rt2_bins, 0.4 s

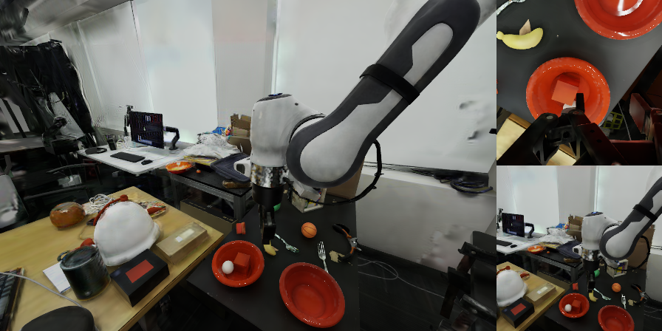R 575 243 222, 5 -5 -100, -77 64 -7, 50. Camera 322 527 563, 70 -61 -36, -66 -76 1

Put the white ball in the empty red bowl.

0 154 143 93 124 124 142 110
